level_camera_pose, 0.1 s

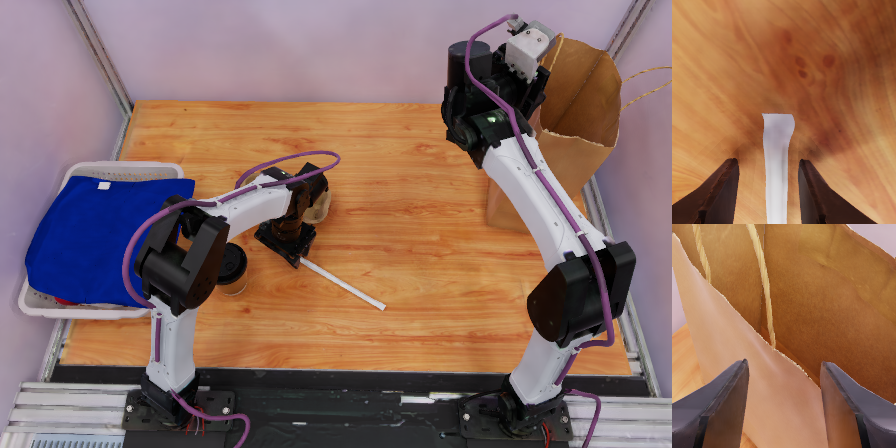R 328 597 620, 81 10 58, 58 -3 -81, 39. L -86 941 481, -15 98 9, 54 0 84, 30. Camera 959, 0 86 51, 100 0 0
R582649405581510558558497419039 L478735370485598509554500584030

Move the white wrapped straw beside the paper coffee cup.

R582649405581510558558497419040 L479738370485598509554501584027
